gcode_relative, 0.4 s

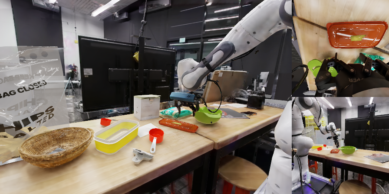R 490 -116 70, 8 -27 -96, 95 30 0, 88. Camera -25 579 323, 80 -58 -18, -58 -81 3

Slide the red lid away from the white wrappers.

G91 G1 X-0.5 Y-11.6 Z-1.3 A-0.5 B-0.2 C-0.1 S88.0
